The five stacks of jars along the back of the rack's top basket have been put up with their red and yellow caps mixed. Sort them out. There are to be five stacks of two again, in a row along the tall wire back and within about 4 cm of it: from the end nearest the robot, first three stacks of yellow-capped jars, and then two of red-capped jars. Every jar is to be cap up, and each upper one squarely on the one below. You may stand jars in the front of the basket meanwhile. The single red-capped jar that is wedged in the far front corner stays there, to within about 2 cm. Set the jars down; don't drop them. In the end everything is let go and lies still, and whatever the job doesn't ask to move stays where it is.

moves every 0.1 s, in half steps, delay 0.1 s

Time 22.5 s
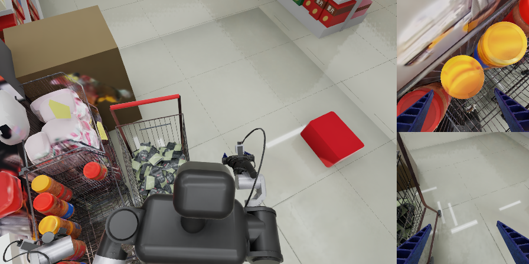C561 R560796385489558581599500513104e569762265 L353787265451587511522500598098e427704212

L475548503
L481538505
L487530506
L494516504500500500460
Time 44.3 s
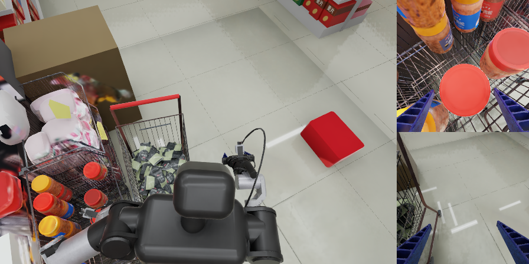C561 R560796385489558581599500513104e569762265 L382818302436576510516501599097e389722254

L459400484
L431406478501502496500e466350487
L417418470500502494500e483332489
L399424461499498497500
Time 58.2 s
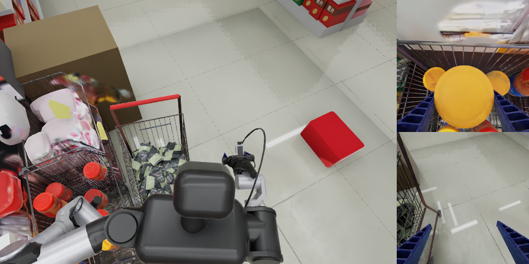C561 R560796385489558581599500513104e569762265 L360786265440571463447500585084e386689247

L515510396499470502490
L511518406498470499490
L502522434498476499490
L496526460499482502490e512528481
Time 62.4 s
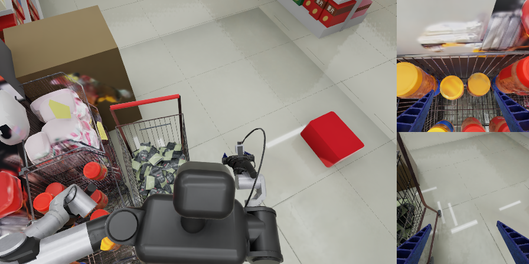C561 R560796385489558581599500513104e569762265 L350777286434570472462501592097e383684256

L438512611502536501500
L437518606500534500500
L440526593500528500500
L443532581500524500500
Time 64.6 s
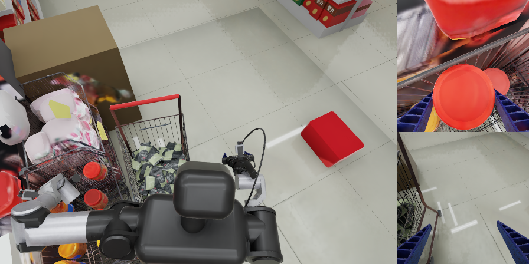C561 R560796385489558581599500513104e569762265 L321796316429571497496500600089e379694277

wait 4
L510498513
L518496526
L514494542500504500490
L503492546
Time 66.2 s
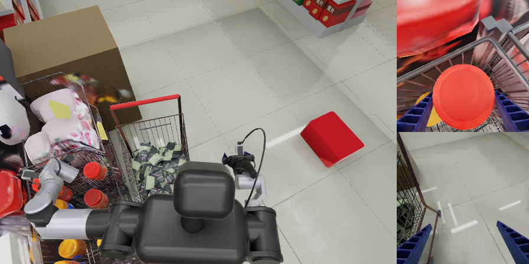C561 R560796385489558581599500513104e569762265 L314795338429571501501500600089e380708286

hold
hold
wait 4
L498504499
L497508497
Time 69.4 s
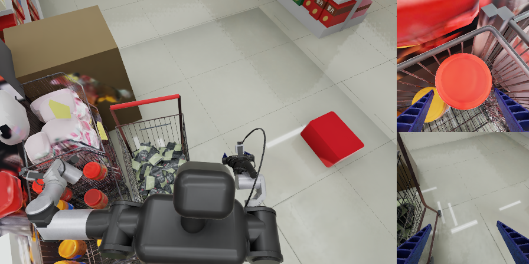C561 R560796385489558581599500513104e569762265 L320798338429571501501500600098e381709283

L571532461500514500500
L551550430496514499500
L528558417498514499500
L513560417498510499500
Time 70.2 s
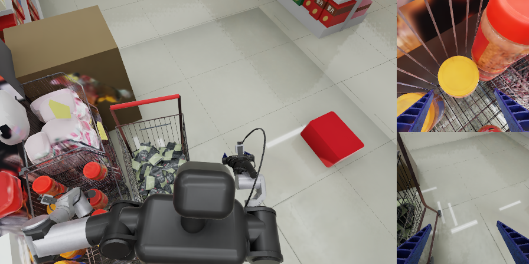C561 R560796385489558581599500513104e569762265 L331816315430571512516500599098e381711269

L498504493
hold
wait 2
L485518501
L470534501
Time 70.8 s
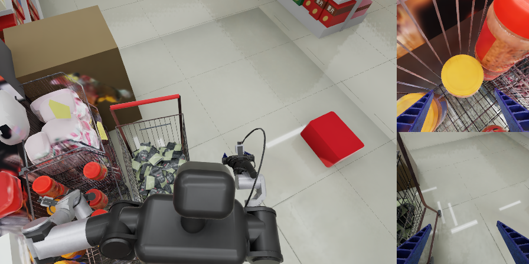C561 R560796385489558581599500513104e569762265 L331817314430571512516500599098e382712267

L463538503
L462536504
L468528505
L475520503
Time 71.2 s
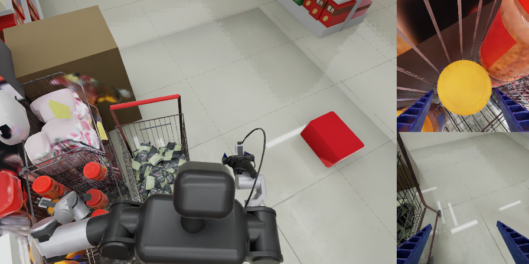C561 R560796385489558581599500513104e569762265 L324824315430571512516500599098e384719269

L486510503500500500460
L496504500500500500460
L499500502500500500460
L502500501500500500460
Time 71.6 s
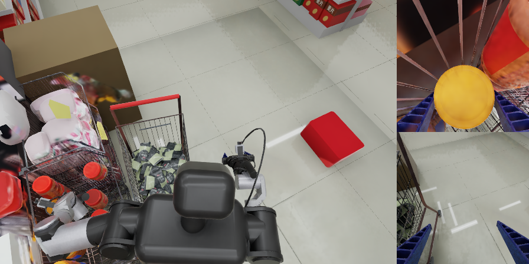C561 R560796385489558581599500513104e569762265 L321826315430570512516500599084e385721270

L502500501500500500460
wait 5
L517482500
L534464500500504500490
L546432509
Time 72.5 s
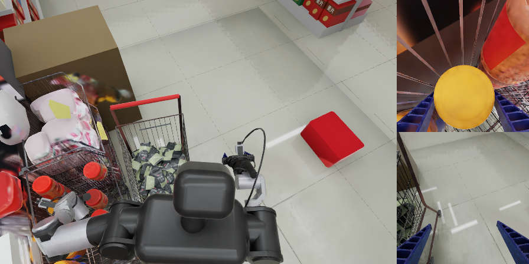C561 R560796385489558581599500513104e569762265 L325823315430571512517500599084e383717270

L554412515500504500490
L557402520
L556400515500506500490
L556400498499506502490e494394510
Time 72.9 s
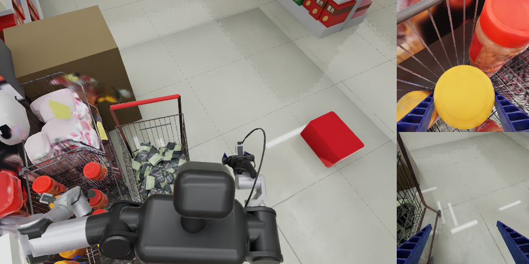C561 R560796385489558581599500513104e569762265 L335807317430571513518499598084e380702269

L559406482e503392508
L551438440498504499490
L541462411498506499490
L529484381496502499490
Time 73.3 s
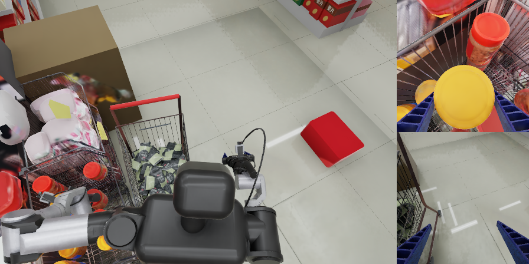C561 R560796385489558581599500513104e569762265 L346790307431570516521499598084e382683263

L523492387
L519500385500504500490e552488387
L513502383e564488385
L510508386498500499490
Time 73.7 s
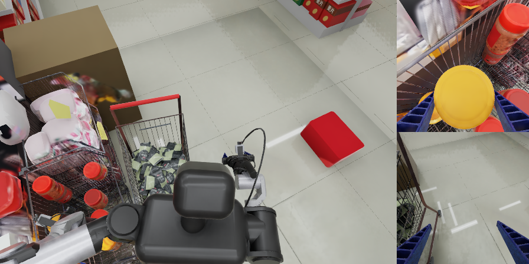C561 R560796385489558581599500513104e569762265 L350789284431570518525499597084e391680242

L507510400498502499490
L503510422
L499508442497500501490
L499502476e521504478
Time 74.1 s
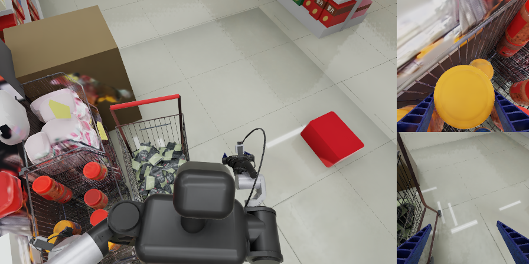C561 R560796385489558581599500513104e569762265 L352791269432570519527499596084e400678230

L498500489e511502487
hold
hold
hold
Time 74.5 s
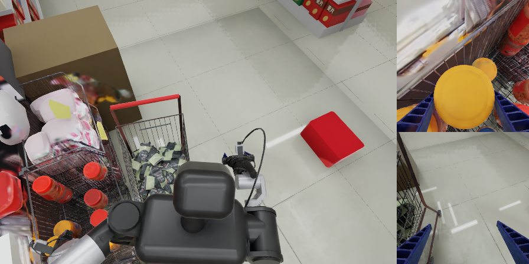C561 R560796385489558581599500513104e569762265 L352791268432570519526500596084e402679228

hold
L498504499
L498508499
L499508497
L500508500
L500508500
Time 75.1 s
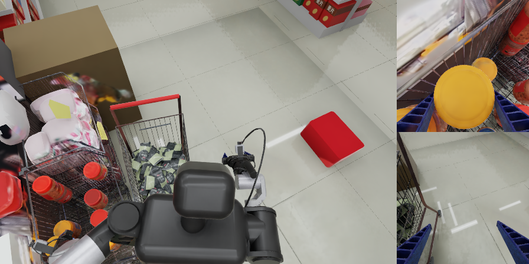C561 R560796385489558581599500513104e569762265 L351792268431570519526500597084e401680228

L501508498
L500500500
L500500500500500500490
L500498500
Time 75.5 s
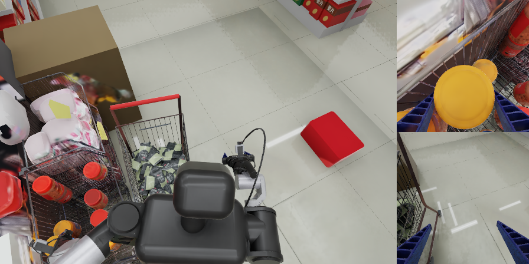C561 R560796385489558581599500513104e569762265 L351792268431570519526500596084e401681228

hold
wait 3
L500500500500500500514
L500500500500500500513
L515486495499500502512
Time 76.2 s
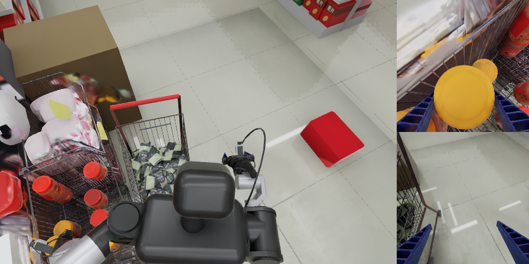C561 R560796385489558581599500513104e569762265 L351792268431570519526500596094e403680227

L529470492501502503500
L549464489503504508500
L560460489504504512500
L584494511505504515500
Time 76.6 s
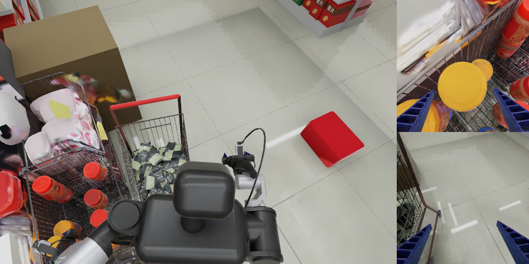C561 R560796385489558581599500513104e569762265 L359785267427564522529500596096e409682222

L594524539506504517500e562610445
L578554575506500502500e527636476
L548564592501496492500
L525556613501498487500
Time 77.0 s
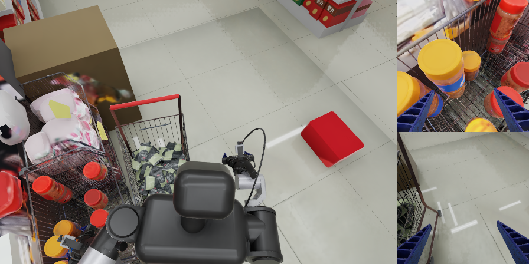C561 R560796385489558581599500513104e569762265 L372792278423560523530502595096e414702218

L518556614500496483500
L505550620498496484500
L501550618496496481500e467608586
L499546620498496482500e475596593
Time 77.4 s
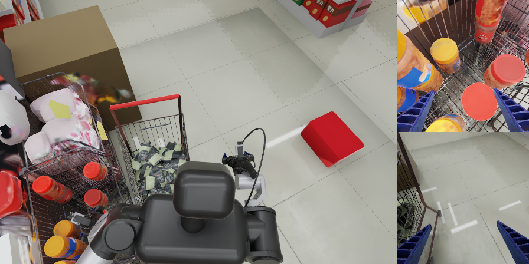C561 R560796385489558581599500513104e569762265 L375804301432571518527501596096e406724232

L496548614498494482500
L497546606496494481500
L493538594498494484500
L495530569498496489500
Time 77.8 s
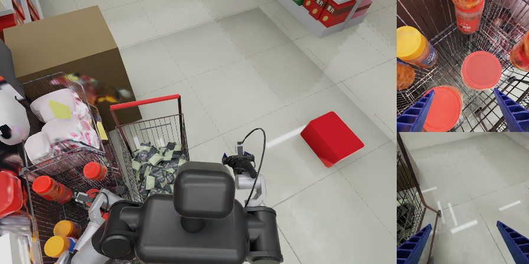C561 R560796385489558581599500513104e569762265 L375814321441580514522500597096e402738249

L496522550498498493500
L497512525
L499502508
hold
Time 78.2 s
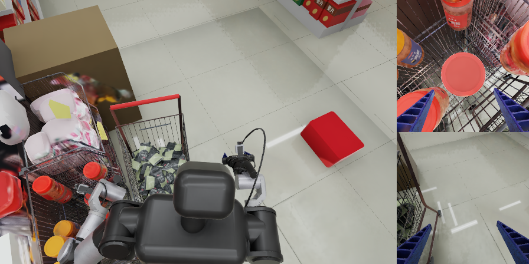C561 R560796385489558581599500513104e569762265 L375816328443582513521500598096e402742258

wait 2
L486518503
L473538504
L467544502
L471544504
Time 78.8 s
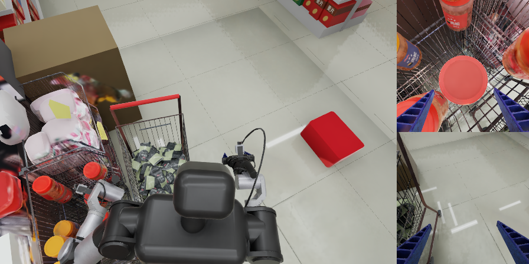C561 R560796385489558581599500513104e569762265 L371821328444582513522500598096e402742258

L477536504
L484528502
L493516502499500497460
L498506499499500497460
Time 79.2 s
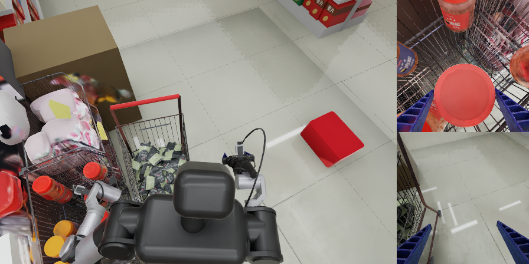C561 R560796385489558581599500513104e569762265 L367827329444582512522500598088e402743261

L500502500500500500460
L502502501500500500460
L502502501500500500460
hold
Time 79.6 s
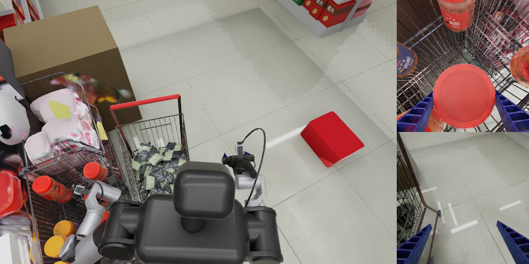C561 R560796385489558581599500513104e569762265 L366827329444582512522500598088e401743260

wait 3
L487498495
L472492489
L453488482500504500490
L443482480
L425478477499506502490
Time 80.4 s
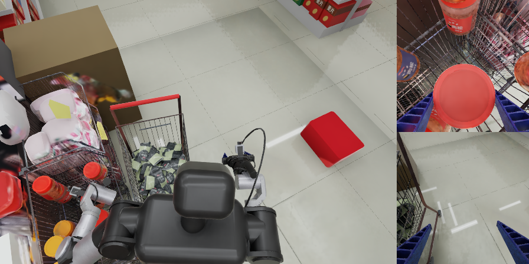C561 R560796385489558581599500513104e569762265 L361826327445583513523500597088e399740259

L413478475499508502490
L398480465499506504490
L394486463499506502490
L403494462499506502490
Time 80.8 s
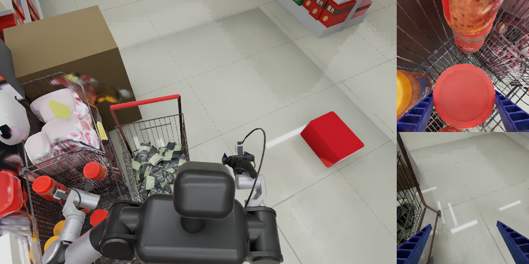C561 R560796385489558581599500513104e569762265 L342823321447583517530500596088e393731256

L413498464
L440506472
L456508481
L479506492
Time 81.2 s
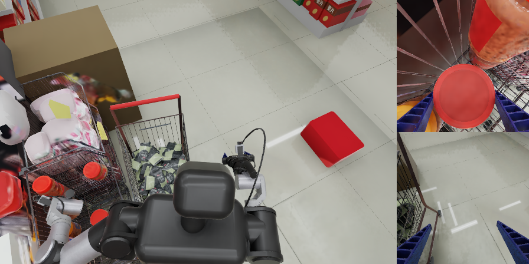C561 R560796385489558581599500513104e569762265 L329825315446582517531500595088e391728256

L490498498
L497496503
L499496504e504504495
L499496504
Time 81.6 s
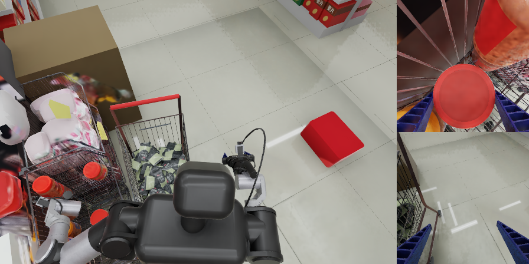C561 R560796385489558581599500513104e569762265 L328825314446582517531501595088e391728256

L499496504
L499498504
hold
hold
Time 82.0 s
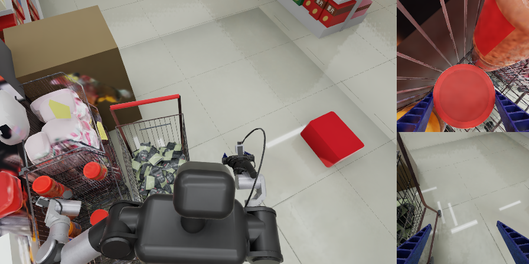C561 R560796385489558581599500513104e569762265 L328825315446582517531500595088e391728256

hold
hold
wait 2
L500504500500502500490
L500508500
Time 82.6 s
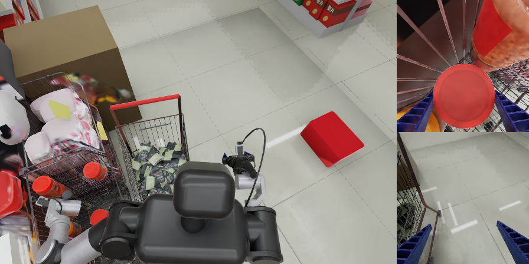C561 R560796385489558581599500513104e569762265 L328825315446582518531500595088e391728256

L500508500
L501508498
L500508500
L501510498
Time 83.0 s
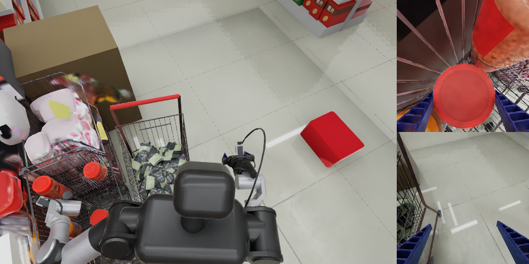C561 R560796385489558581599500513104e569762265 L327826315446582518532500595088e392729257

L502508501
L501508498
L500508500
L501508498
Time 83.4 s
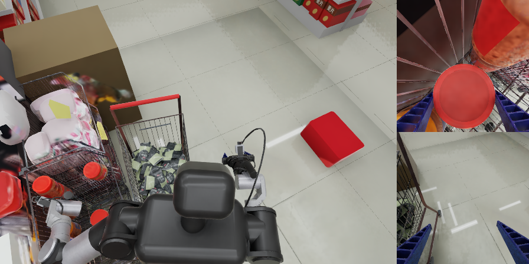C561 R560796385489558581599500513104e569762265 L327827315446582518532500595088e392730257

L500500500
L500500500
hold
hold
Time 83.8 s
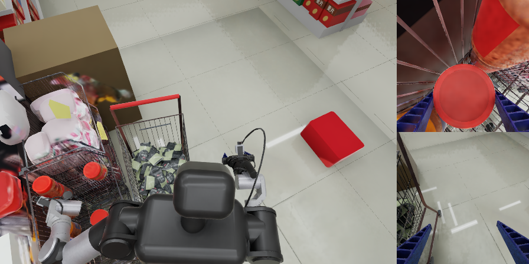C561 R560796385489558581599500513104e569762265 L327827316446582518532500595088e392730258

hold
L501502498500500500514
L501500498500500500509
L510484495500500500508
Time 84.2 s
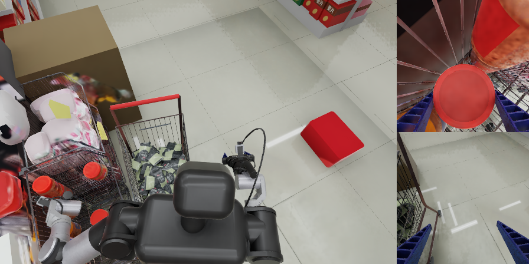C561 R560796385489558581599500513104e569762265 L327827316446582518532500595097e392729257

L520468493
L528448494501498503500
L533438492501496503500
L562434479502490501500
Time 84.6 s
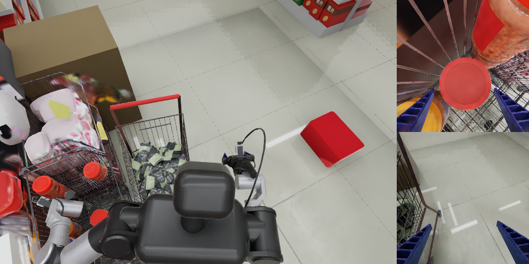C561 R560796385489558581599500513104e569762265 L333819313445582516529501596097e392726250

L584432466501484498500
L605452455501480496500
L607466451501478496500
L614488444500478494500
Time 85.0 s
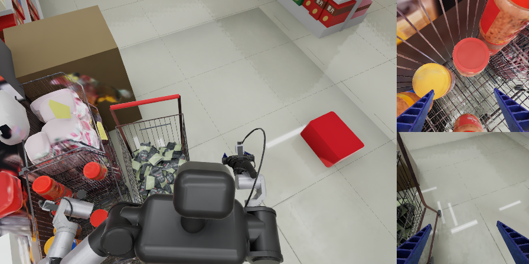C561 R560796385489558581599500513104e569762265 L352808303444583508514500599097e398723240

L612496443500478494500e559528452
L616508438501478492500e568534453
L612510443502478494500
L613518441500478494500
